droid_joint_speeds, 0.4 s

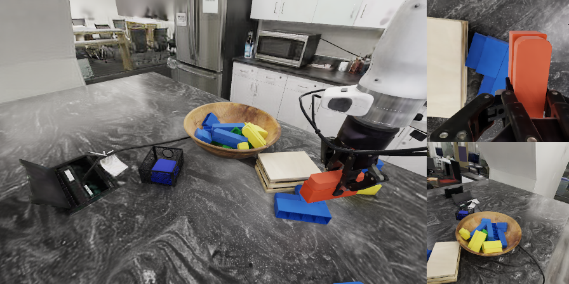R joints 17 -30 0 -154 1 124 -31, 351 109 122, 0 1 -100, -72 69 1, 29. Camera 427 496 428, 43 -69 -58, -83 -56 4

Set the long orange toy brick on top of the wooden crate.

[-0.09, 0.23, -0.14, 0.19, -0.06, 0.04, -0.19, 1.00]
